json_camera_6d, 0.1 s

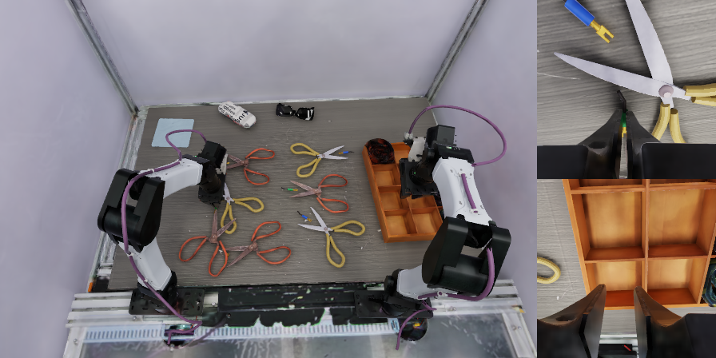R 394 42 925, 3 20 98, 100 -1 -3, 25. L -168 76 1053, 6 29 96, 99 8 -9, 5. Camera 955, -3 -51 -86
{"right": {"position": [0.394, 0.042, 0.925], "rotation": [-0.008, -0.980, 0.197, 1.000, -0.013, -0.026], "gripper": 0.025}, "left": {"position": [-0.168, 0.076, 1.053], "rotation": [0.104, -0.955, 0.279, 0.993, 0.082, -0.089], "gripper": 0.005}}

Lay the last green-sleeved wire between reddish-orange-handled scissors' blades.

{"right": {"position": [0.394, 0.042, 0.925], "rotation": [-0.008, -0.980, 0.198, 1.000, -0.013, -0.026], "gripper": 0.024}, "left": {"position": [-0.182, 0.073, 1.050], "rotation": [0.105, -0.956, 0.273, 0.992, 0.083, -0.090], "gripper": 0.000}}
